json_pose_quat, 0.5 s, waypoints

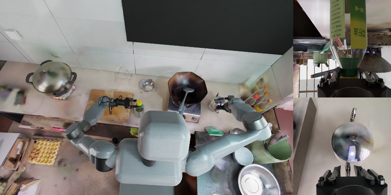R 497 -594 92, 32 0 -95, 2 -100 1, 36. L 471 95 172, 4 -98 -17, 100 4 0, 42. Camera -96 8 1368, 47 2 -88, 5 -100 0
{"right": {"position": [0.497, -0.594, 0.092], "rotation": [0.002, 0.987, 0.008, 0.161], "gripper": 0.036}, "left": {"position": [0.471, 0.095, 0.172], "rotation": [0.465, 0.531, 0.550, -0.447], "gripper": 0.042}}

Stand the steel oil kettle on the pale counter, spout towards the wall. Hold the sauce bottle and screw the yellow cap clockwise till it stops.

{"right": {"position": [0.473, -0.579, 0.191], "rotation": [-0.006, 0.986, 0.021, 0.166]}, "left": {"position": [0.473, 0.097, 0.171], "rotation": [0.464, 0.531, 0.553, -0.444], "gripper": 0.000}}
